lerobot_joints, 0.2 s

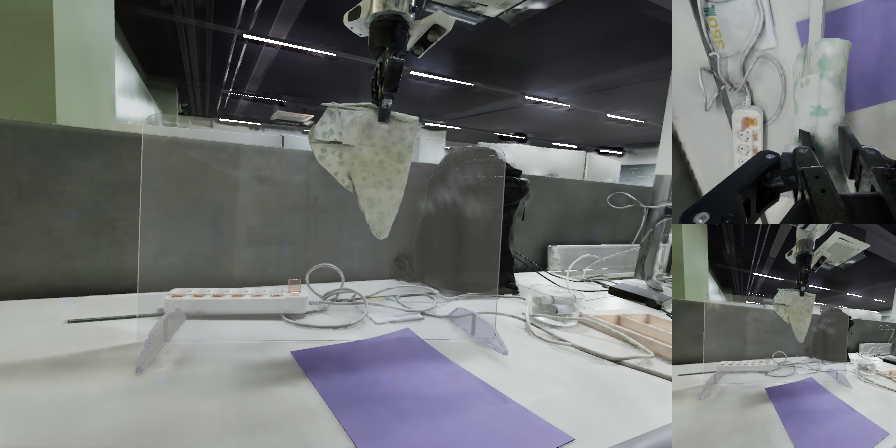R joints 8 10 -10 -92 3 103 -79, 622 -10 435, 1 0 -100, -97 26 -1, 26. Camera 55 324 291, 91 -40 -10, -40 -91 6
{"j1.pos": 7.5, "j2.pos": 10.0, "j3.pos": -9.8, "j4.pos": -92.1, "j5.pos": 2.8, "j6.pos": 103.0, "j7.pos": -78.6, "grip.pos": 29}

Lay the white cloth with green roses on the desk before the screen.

{"j1.pos": 7.3, "j2.pos": 10.5, "j3.pos": -9.8, "j4.pos": -91.2, "j5.pos": 2.7, "j6.pos": 101.8, "j7.pos": -78.8, "grip.pos": 1}
